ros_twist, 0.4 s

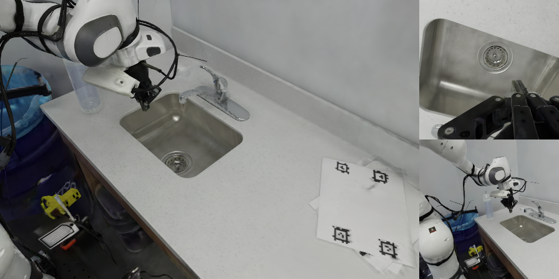R 469 108 168, 15 4 -99, -27 96 0, 0. Camera 97 -469 690, 53 48 -70, 68 -74 0

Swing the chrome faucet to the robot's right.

twist: {linear: {x: 0.086, y: 0.073, z: -0.050}, angular: {x: -0.02, y: -0.12, z: 0.22}}
gripper: {position: 0.000}
